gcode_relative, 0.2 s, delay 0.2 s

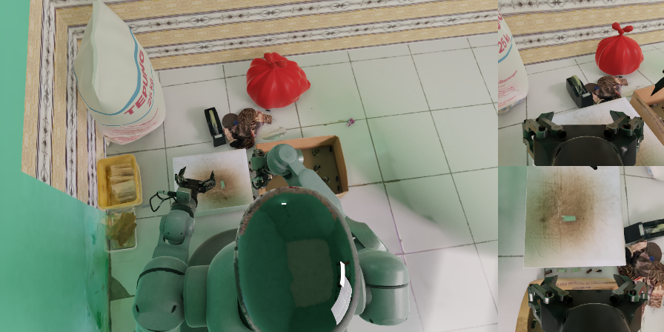R 424 12 179, 17 27 -95, 97 11 21, 97. L 412 212 246, 79 -13 -60, -17 -99 -1, 97. Camera 12 58 1509, 31 -2 -95, -2 -100 2

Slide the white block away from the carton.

T1 G91 G1 X2.7 Y0.9 Z-28.5 A-1.3 B2.2 C-0.2 S96.6
